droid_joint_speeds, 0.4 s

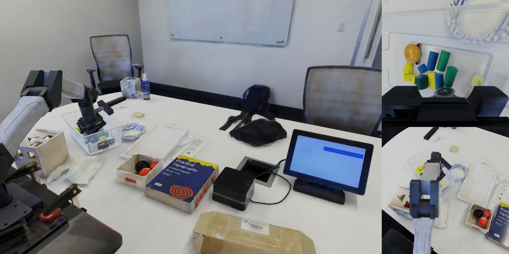R joints 29 165 135 -38 -6 41, 483 318 59, 28 28 -92, -14 -93 -32, 39. Camera -145 -630 615, 77 45 -44, 50 -86 0

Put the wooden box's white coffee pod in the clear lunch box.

[0.00, 0.00, 0.03, -0.01, 0.02, 0.02, 0.30]
